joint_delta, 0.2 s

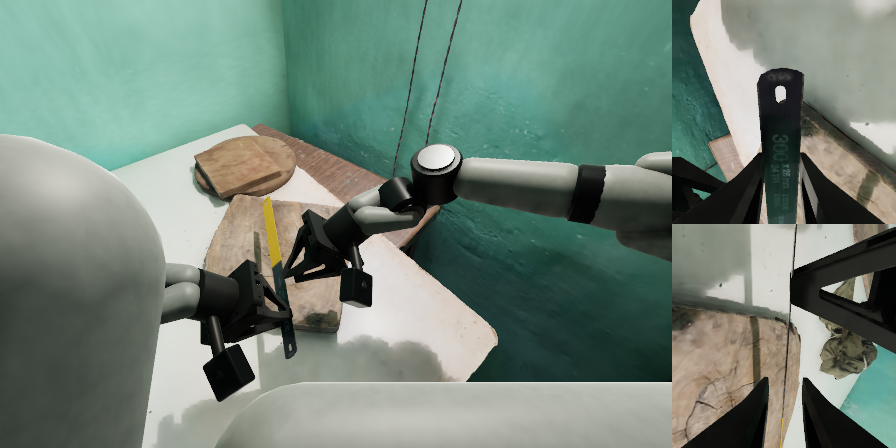R joints -53 32 -69 -102 -46 -44 -25, 358 122 132, -21 72 -67, -19 64 74, 21. L joints -40 100 -70 -140 -57 -27 -6, 293 138 120, 18 -64 -75, -20 72 -66, 22. Torso joints 520. Base. Camera 63 60 546, 69 0 -72, 0 -100 0

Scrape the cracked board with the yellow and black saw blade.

R503494499503497504499501 L500500500500500500500478 B500500500
